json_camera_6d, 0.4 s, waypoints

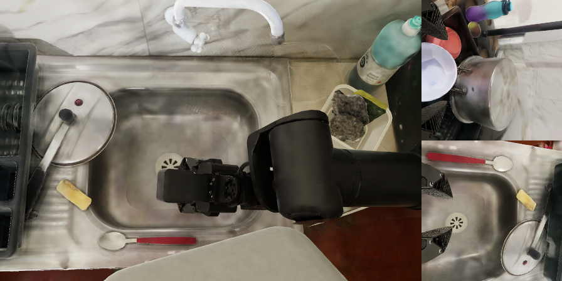R -59 87 765, -51 6 86, 6 -99 10, 45. L -486 140 608, -70 -54 48, 69 -67 25, 92. Camera 992, 4 -31 -95
{"right": {"position": [-0.059, 0.087, 0.765], "rotation": [-0.858, -0.105, -0.502, 0.062, -0.993, 0.101], "gripper": 0.045}, "left": {"position": [-0.486, 0.140, 0.608], "rotation": [-0.186, -0.507, -0.842, 0.693, -0.675, 0.253], "gripper": 0.092}}

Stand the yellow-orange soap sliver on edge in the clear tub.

{"right": {"position": [-0.107, 0.098, 0.768], "rotation": [-0.808, -0.235, -0.540, 0.175, -0.971, 0.160], "gripper": 0.045}, "left": {"position": [-0.486, 0.140, 0.608], "rotation": [-0.186, -0.508, -0.841, 0.694, -0.674, 0.253], "gripper": 0.092}}
